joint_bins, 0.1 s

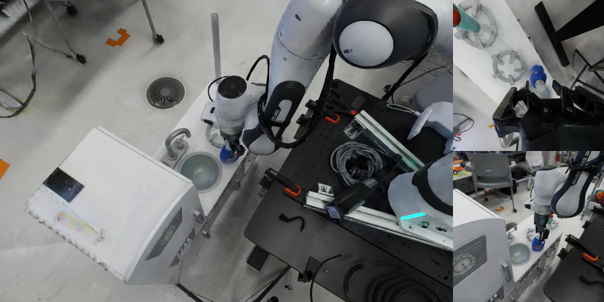R joints -1 55 4 -116 -26 170 -32, 526 71 118, 0 0 -100, -86 51 0, 63. Camera 296 435 1062, 22 -33 -92, -83 -56 0

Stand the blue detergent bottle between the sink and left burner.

126 122 130 124 128 125 127 183
